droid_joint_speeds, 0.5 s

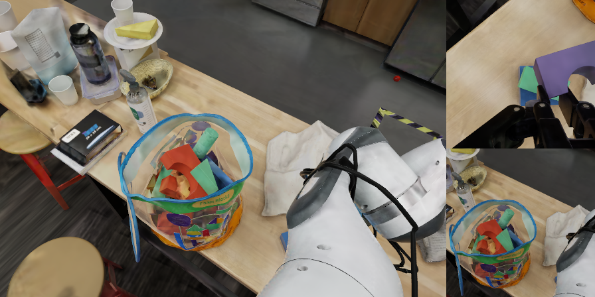R joints -22 -3 0 -119 15 100 24, 448 -119 188, -17 33 -93, 79 61 7, 19. Camera 147 -10 882, 50 22 -83, 41 -91 0

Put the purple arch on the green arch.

[-0.07, 0.19, -0.06, 0.01, 0.10, 0.02, 0.21, 1.00]
